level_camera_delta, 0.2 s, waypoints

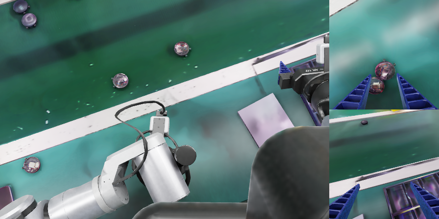R 345 856 340, -10 60 79, 99 -1 13, 103. L -11 922 90, 1 99 17, 100 0 -5, 51. Camera 950, 0 97 24, 100 0 0

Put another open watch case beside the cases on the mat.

L482485501500495500501
